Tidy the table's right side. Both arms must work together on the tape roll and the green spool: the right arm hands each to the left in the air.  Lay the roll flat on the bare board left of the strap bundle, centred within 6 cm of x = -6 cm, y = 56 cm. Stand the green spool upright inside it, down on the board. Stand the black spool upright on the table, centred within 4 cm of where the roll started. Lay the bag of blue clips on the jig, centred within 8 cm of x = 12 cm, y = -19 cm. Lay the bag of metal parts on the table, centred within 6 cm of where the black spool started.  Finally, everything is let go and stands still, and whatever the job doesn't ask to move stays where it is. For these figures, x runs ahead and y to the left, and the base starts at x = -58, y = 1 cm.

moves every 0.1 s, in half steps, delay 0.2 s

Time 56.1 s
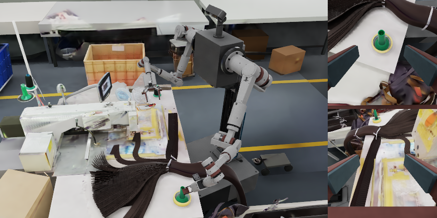C534 R480769664517562424402520494078e526775752 L533781488474582551591502542077e588739522 E500548

R426562559528540471500e466494528
R420562570530546470500e464492531
R418562580530552470500e462490532
R418560589530554470500e462490535
R420556594530556470500e459488533
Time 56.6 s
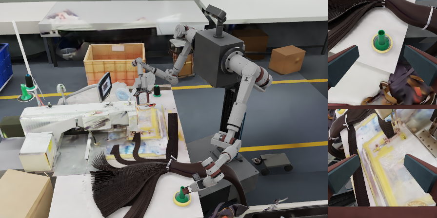C534 R459786682508579439420541543078e517773759 L533781488474582551591502542077e588739522 E500548

R418552602531560473500e461486534
R421546610530562475500e462484537
R426540613527564478500e463482538
R430534617526564479500e466482537
R437530618527564482500e465480534
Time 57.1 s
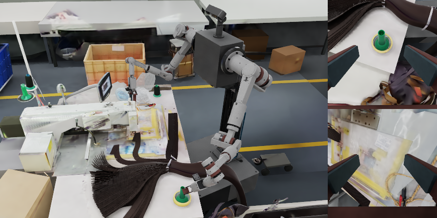C534 R438800710501592462472537589078e507769769 L533781488474582551591502542077e588739522 E500548

R442522616525562486500e468480533
R450516614522560487500e471480532
R455510607521558490500e471480530
R462506599518552491500e475482528
R470504592517548493500e477482524
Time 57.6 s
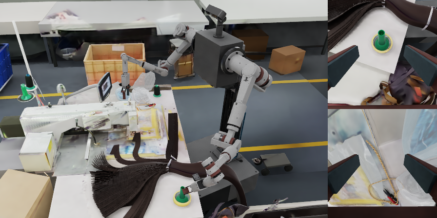C534 R423806741498599485534515593078e499764777 L533781488474582551591502542077e588739522 E500548

R474500583515542496500e482484522
R481498569513534497500e486486520
R487498554509528496500e487488513
R489498539505520498500e491492509
R494498521504512500500e497496505
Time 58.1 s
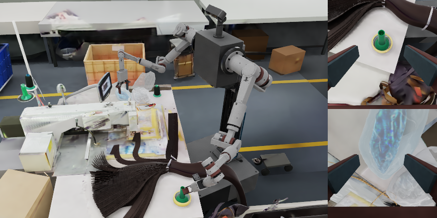C534 R417807761500600497564502576078e495760783 L533781488474582551591502542077e588739522 E500548

R499500506e499498502
hold
hold
hold
hold
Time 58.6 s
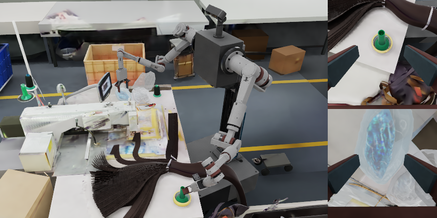C534 R416806765500600500570500571078e493759784 L533781488474582551591502542077e588739522 E500548

R494510499
R489520499
R492524498500502500500
R493524496500504500500
R497526496498504499500
R499528497
R500528500500504500500
